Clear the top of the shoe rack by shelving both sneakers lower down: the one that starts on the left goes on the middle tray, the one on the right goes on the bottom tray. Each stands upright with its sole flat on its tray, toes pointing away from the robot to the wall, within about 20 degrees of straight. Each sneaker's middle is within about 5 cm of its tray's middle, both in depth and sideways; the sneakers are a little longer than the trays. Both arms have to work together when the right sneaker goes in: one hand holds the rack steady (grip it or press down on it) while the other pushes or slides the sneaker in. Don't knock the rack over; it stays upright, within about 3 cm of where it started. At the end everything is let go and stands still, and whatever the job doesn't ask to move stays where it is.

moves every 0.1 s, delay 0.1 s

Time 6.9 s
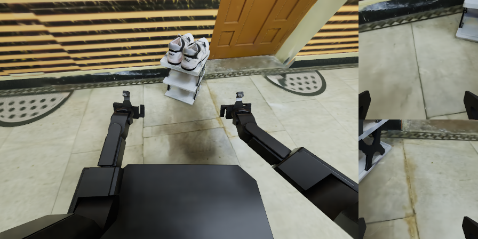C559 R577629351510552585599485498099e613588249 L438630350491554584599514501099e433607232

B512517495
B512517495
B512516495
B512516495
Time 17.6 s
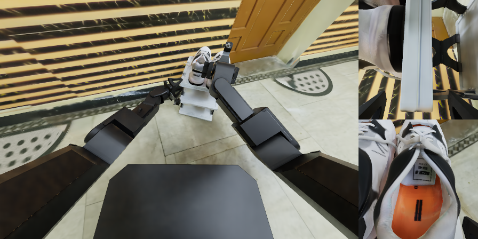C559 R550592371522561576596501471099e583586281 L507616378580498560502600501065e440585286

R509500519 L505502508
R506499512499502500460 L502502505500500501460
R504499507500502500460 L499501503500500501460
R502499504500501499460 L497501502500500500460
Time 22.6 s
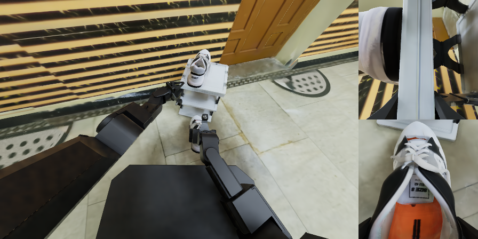C559 R532645313502586551600501495081e569610223 L509620381580499560501600501032e449581292

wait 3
R501504509501501500490
R501509517501502500490
R501517525501502500490
R500522528501502500490
R498527529501501500490
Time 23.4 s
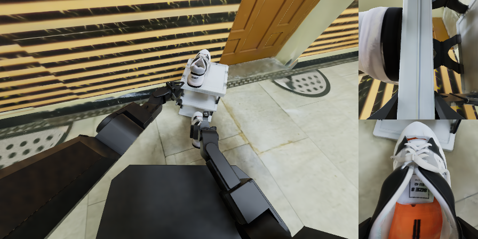C559 R534648321504583556600501493081e569610228 L509620381580499560501600501032e449581292

R498530532503500500490
R500531536504501499490e495495534
R501531538504501499490e495494537
R500533536505499498490
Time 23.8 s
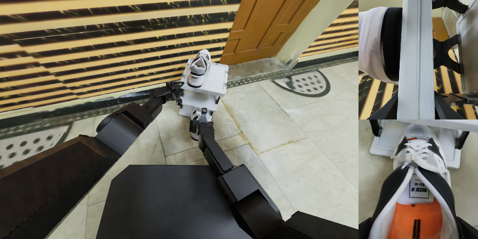C559 R535657336504577563600502491081e567609238 L509620381580499560501600501032e449581292

R497536529503500499490
R496542518500501499490
R497543514499500500490
R499533518500500500490
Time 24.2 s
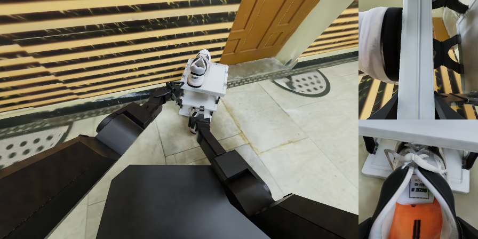C559 R535667349504570571600502493081e564606251 L509620381580499560501600501032e449581292

R501523523501500499490
R500515524500501499490e492481542
R500513522499501499490
R499510520501498496490
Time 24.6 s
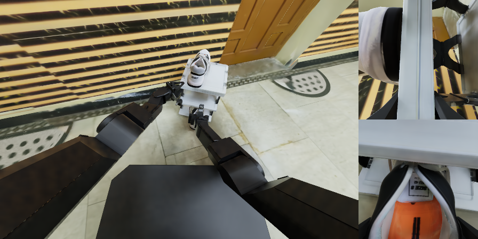C559 R536672360504566575599505491081e560601265 L509620381580498560501600501032e449581291

R499511517501499498490
R496511512501499499490
R497505512502500499490
R499509502
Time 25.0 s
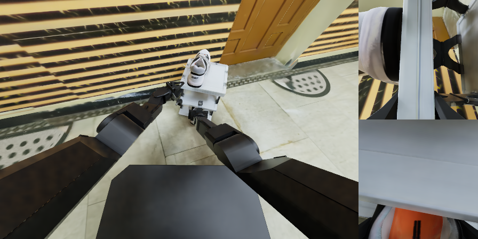C559 R536673370504560580600502493081e556592279 L510620381580499560501600501032e449581291

R498512500500501499490
R498507504500501498490e492498513 L498499501e483515493
R498511502
R498511500501498498519 L500497502e492511499
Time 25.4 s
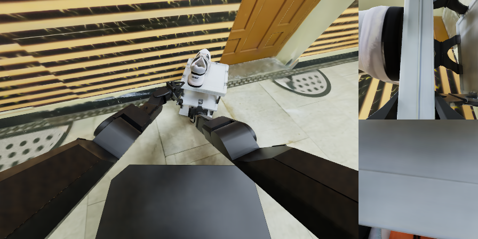C559 R536672373505558582600503491081e553586286 L510619380580499561502600499032e447583289

R497509499500499499519
R499508498499499499518 L500499502
R499506497498499499505 L499498502
R500505497 L498498502
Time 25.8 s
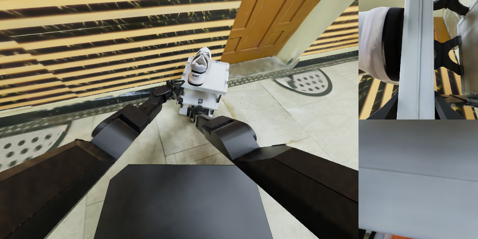C559 R536671374505556583600503492098e553586287 L510617380580498560502600501032e445583289

R499504497 L498498502
R499505496 L499498502
R497499488 L500498502
R494493479e522546443 L500498502
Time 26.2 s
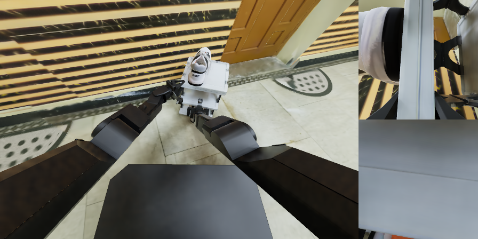C559 R536671373506558581600502491098e554588284 L510617380580498560502600501032e445583289

R494484468503499501500 L500498502
R495476465503499502500 L500498502
R495466463501498502500 L500498502
R498461462499498501500 L500498502
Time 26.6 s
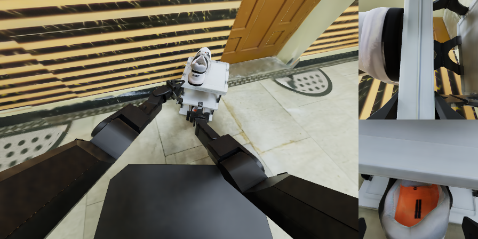C559 R535666361506560580600501492098e562602263 L510617380580498560502600501032e445583289

R501455462498498501500 L500498502
R502452460495498501500 L500498501
R499441468500499501500
R494432478505500501500e519501485
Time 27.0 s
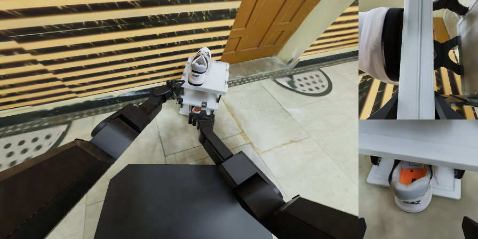C559 R537650346506566575600499493098e572607248 L510617380580498560502600501032e445583289

R488428485509503501500e507501495
R488428488513505500500
R486433491511507502500
R484436493509507502500 L499501501
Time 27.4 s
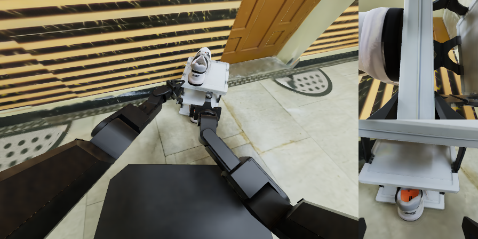C559 R536618341516554583598497483098e573606247 L510617380580498560502600501032e445583289

R476440503508505502500
R475441513508505502500
R476452518505505501500
R475464518503504501500e474488536
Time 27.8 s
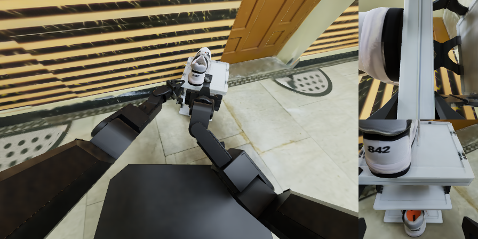C559 R530597344523546586597499475098e565605254 L510617380580498560502600501032e445583289

R479475518502503500500e480487534
R481482518501502498500
R485489514499503500500
R485493512498503501500
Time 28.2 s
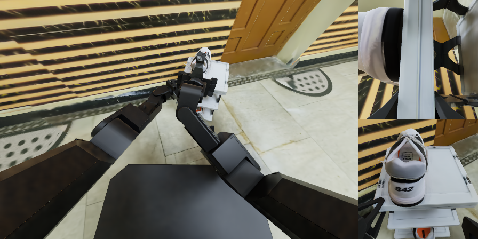C559 R522583351526541588596501471098e557600267 L510617380580498560501600501032e445583289

R494499507e494493513
R499506503e502497507
R502508500
R503511499
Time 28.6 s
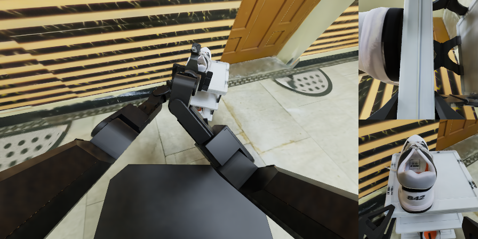C559 R518579354527540587595503469098e552597272 L510617380580498560501600501032e445583289

R503510499
R502510499
R501508499
R500506499
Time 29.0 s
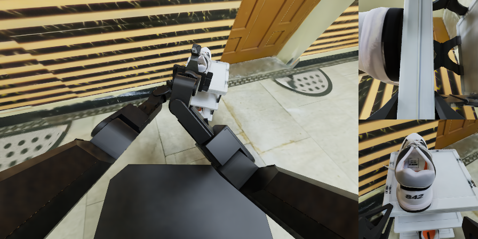C559 R519580354528541587595502469098e553597272 L510617380580498560501600501032e445583289

R501504499
R501503499
R500503499
R500502499
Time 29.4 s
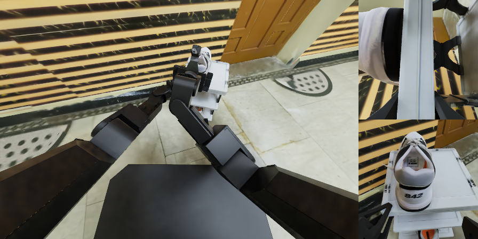C559 R519581354528542586595501469098e553597272 L510617380580498560501600501032e445583289

R499502499
R499502499
R499502499
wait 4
R501506508499500500500
R502512516497500501500
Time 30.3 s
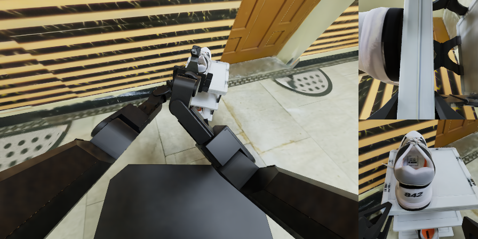C559 R518582354527543586595502469098e553597273 L510617380580498560501600501032e445583289

R506516527494501501500
R509513535494502501500e507482528
R516510542491503503500e509476535
R520508545488502502500
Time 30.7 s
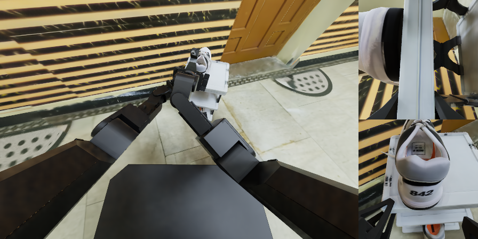C559 R519591365524555580595503470098e554593279 L510617380580498560501600501032e445583289

R521506542491502501500
R521502540495503501500
R517502533497502500500e506479522
R515499529e506480520
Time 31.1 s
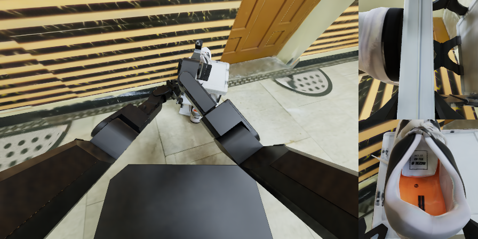C559 R523594377522563574595502470098e556585287 L510617380580498560501600501032e445583289

R515494524
R510497519
R506498511500501500460
R505497506500501501460
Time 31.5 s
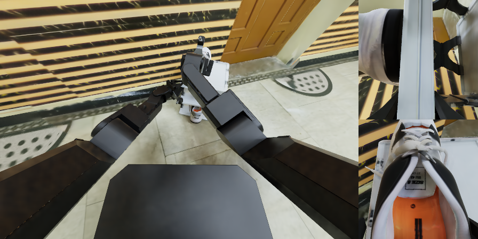C559 R527594385524563574595500469092e557581292 L510617380580498560501600501032e445583289

R502495504501501501460
R501495504501501501460
R502495504501501501460
R503486499498500502490
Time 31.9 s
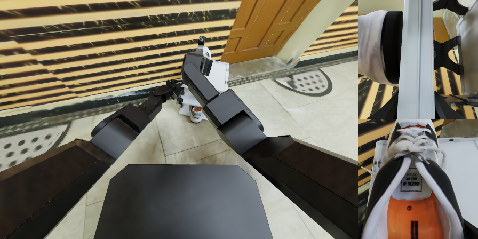C559 R527594385525563574595500469085e557580292 L510617380580498560501600501032e445583289

R504477493495501502490
R504474480498497501490e527495504
R506474470502492501490e538503496
R508475458504485500490
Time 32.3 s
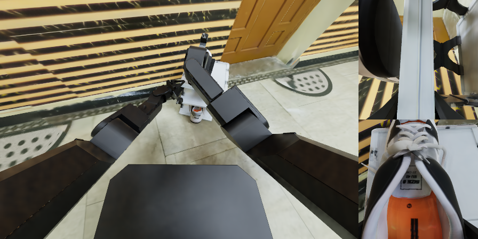C559 R529591379522572566595499469085e562579293 L510617380580498560501600501032e445583289

R505478449505481501490
R502483438505483501490
R501485432505487502490
R497494430506491502490
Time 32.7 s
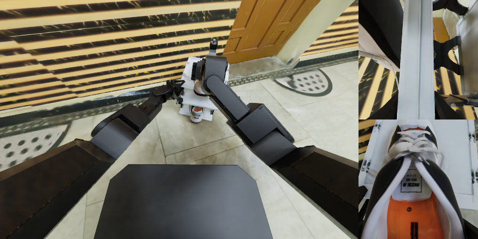C559 R534588358509573568599499488085e580585283 L510617380580498560501600501032e445583289

R494492456505495502490
R491491481502496502490 Le513487507
R495484497502501505490e493496498 Le509489505
R498482471e440536441 L498503501497498501490e505491502
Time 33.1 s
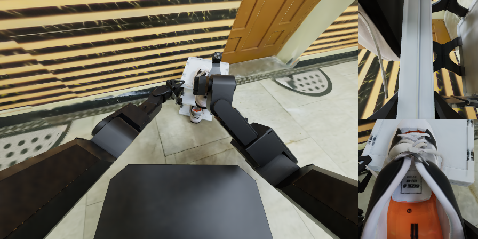C559 R534589344506571570600499493085e579595268 L510617380581497558501600503032e446582290

R497481444503499500490 L497500499
R491499416498503513490 L499501497e502497498
R498503419500501508490e477516415 L499502497e504499498
R510493434505501502490e512503435 L498501497e504499498
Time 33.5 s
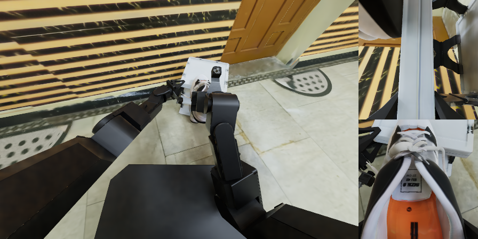C559 R531590322505573569600500494085e556609239 L510618381580499560501600500032e446581291

R507516449504500500490 L498502497e504499498
R501540461501499503490 L498502497e504499498
R502552480497498500490 L499502498e504498499
R507553495497499498490 L499502497e505498499
